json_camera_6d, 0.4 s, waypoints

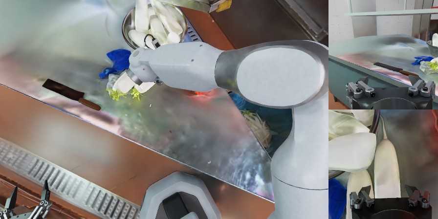R -49 -162 795, 3 -10 99, 69 72 6, 79. L -410 232 528, -20 -81 54, 98 -21 5, 90. Camera 770, 0 -30 -95
{"right": {"position": [-0.049, -0.162, 0.795], "rotation": [0.724, -0.684, -0.090, 0.689, 0.722, 0.056], "gripper": 0.079}, "left": {"position": [-0.410, 0.232, 0.528], "rotation": [-0.071, -0.541, -0.838, 0.976, -0.209, 0.052], "gripper": 0.090}}

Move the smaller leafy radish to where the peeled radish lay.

{"right": {"position": [-0.050, -0.167, 0.828], "rotation": [0.722, -0.686, -0.091, 0.691, 0.720, 0.060], "gripper": 0.080}, "left": {"position": [-0.410, 0.232, 0.528], "rotation": [-0.071, -0.541, -0.838, 0.976, -0.209, 0.052], "gripper": 0.090}}
